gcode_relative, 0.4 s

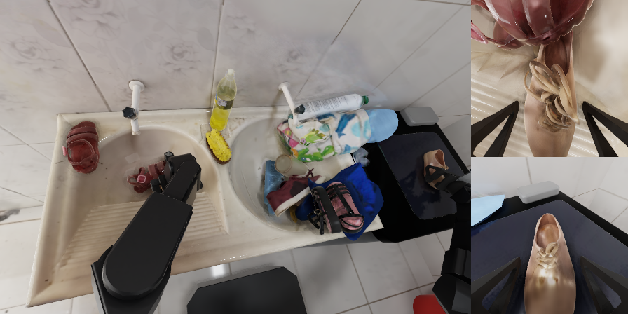R 435 -729 24, 73 -46 -50, -53 -85 1, 97. L 540 275 -71, -17 19 -97, 20 -95 -22, 99. Camera 337 240 638, 39 -25 -89, -21 -96 18

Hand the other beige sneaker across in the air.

T1 G91 G1 X-0.5 Y0.2 Z0.9 A0.0 B-0.1 C0.0 S98.3
T2 G91 G1 X-0.2 Y-0.4 Z-0.6 A0.2 B0.3 C-0.2 S97.1
